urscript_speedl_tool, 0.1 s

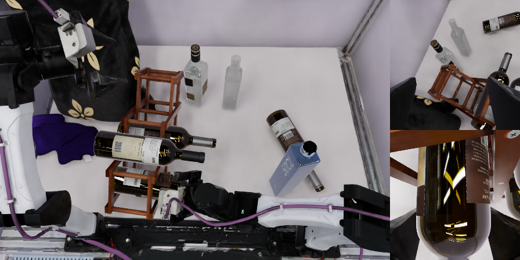R -77 842 249, -83 40 40, 16 -50 85, 74. L -177 512 427, 89 24 38, 30 32 -90, 84. Camera 981, -2 89 45, 100 2 0

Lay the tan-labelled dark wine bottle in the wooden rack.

speedl(in_tool([0.021, 0.001, 0.026, 0.04, -0.07, -0.03]), a=5) # right
rq_move(153) # right
speedl(in_tool([0.000, 0.000, 0.000, 0.00, 0.00, 0.00]), a=5) # left
rq_move(0) # left
